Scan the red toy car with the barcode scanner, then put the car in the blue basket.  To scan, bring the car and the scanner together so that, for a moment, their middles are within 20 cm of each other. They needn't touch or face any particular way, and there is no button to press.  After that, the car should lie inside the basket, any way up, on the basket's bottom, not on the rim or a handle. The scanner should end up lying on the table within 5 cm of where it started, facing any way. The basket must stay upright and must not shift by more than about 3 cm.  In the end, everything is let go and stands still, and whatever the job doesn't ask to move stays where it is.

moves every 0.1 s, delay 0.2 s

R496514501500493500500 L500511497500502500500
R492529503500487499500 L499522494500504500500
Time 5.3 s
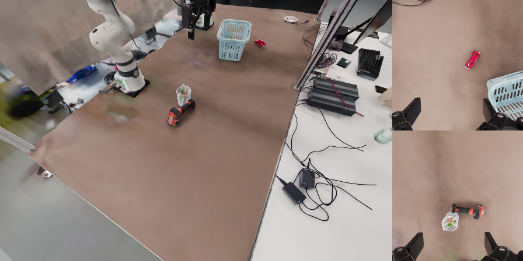C556 R502571397496600507442503419087e409523460 L642575630502600496450497413088e538522692

R492527502500487499500 L499522494500504500500
R488532504499485499500 L499531491500506500500
R485532505498483498500 L498537489500507499500
R484528505498484498500 L498535489500507499500
R482532506498483498500 L497540489500508499500
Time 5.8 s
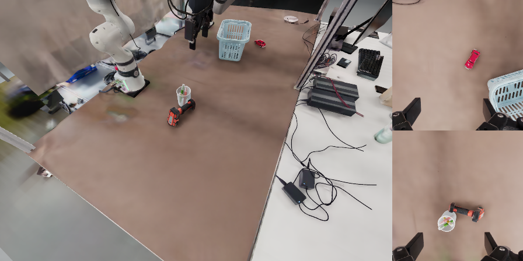C556 R501581397494600508453504412087e408522461 L642582629501600496448498415088e538522692

R481534506497481498500 L497542489500509499500
R482531504497483498500 L498537490500508499500
R481533504497482498500 L497540490501508499500
R481534504497481498500 L497541489501508499500
R482530503497482498500 L498537490501508499500
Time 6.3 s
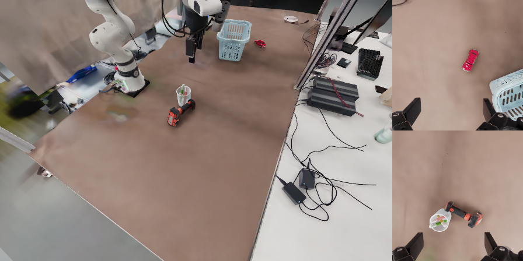C556 R498594399495600507472506404087e404521463 L641597625501600497441498419088e539522691

R481532503497482498500 L499540490501509499500
R481534503497481498500 L499541489501509499500
R482530502496482498500 L500537491501508499500
R482532503496482498500 L499539490501508499500
R482533503497481498500 L499541490501509498500
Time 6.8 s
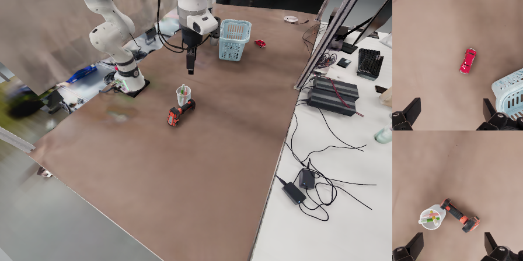C556 R494607400495600506494506400087e400521465 L640612621500600497434498425088e541523688

R483528503497482498500 L500537491501509498500
R483530503497481498500 L499539491501509498500
R483532504497480498500 L500541491501509498500
R485528504497482498500 L500537492501508498500
R484530504497482498500 L500539491502509498500
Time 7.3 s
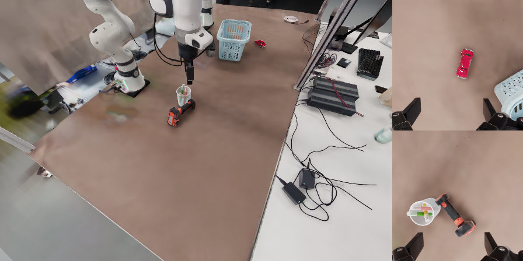C556 R490621401496600504515505401087e399520466 L639627617499600497428497431088e545525685

R484532504497481498500 L500541490502509498500
R485528503497482498500 L501536491502509498500
R484530504497481498500 L501539490501509499500
R485532504498480498500 L501541490501509499500
R487529503498482498500 L501537491501509498500
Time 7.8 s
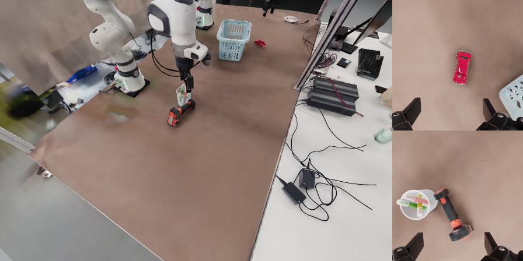C556 R486634403497600503536504407087e398520466 L638642613499600498422498437088e550528681

R487531502498482499500 L501539491501509498500
R489530501498483499500 L500537491501509498500
R490529500498483499500 L500533492501508498500
R493524499498487499500 L501526494501507499500
R494521499498488499500 L501520495501506499500
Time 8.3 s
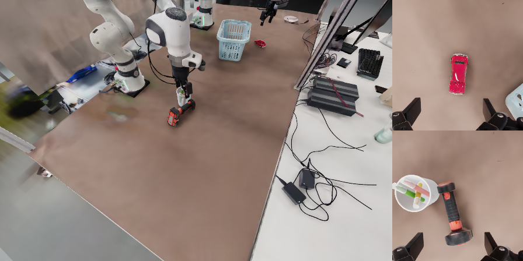C556 R482645404498600502554503416087e398520465 L638655610499600498418498443088e556532676

R495518499498490499500 L502515496501505498500
R496515499498490499500 L503511495501505498500
R496513499498492499500 L503509495501504498500
R497512499498492500500 L503508495501504498500
R497511499498493500500 L504507496500504498500
